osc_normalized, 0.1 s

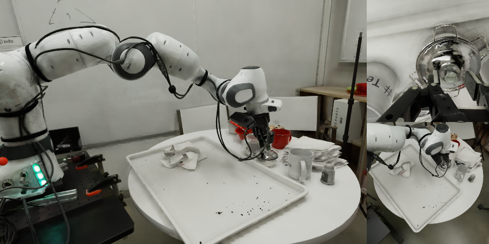R 802 -231 78, 20 -6 -98, 29 96 1, 40. Camera 47 -792 485, 51 81 -29, 83 -56 -7

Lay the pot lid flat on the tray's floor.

[0.003, -0.001, -0.015, 0.000, 0.000, 0.000, 0.10]
